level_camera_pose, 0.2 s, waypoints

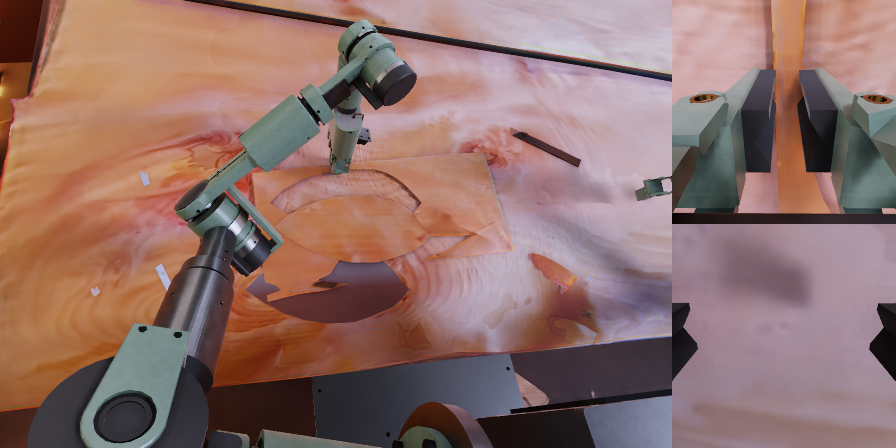R 715 721 445, -2 97 24, 100 -1 9, 75. L 47 734 501, -3 100 8, 13 8 -99, 11. Camera 755, 6 89 44, 100 -6 0
R679680361498597524600499509075 L512683375497600508513508401011

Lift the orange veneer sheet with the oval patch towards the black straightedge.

L515683377497600508513508401009
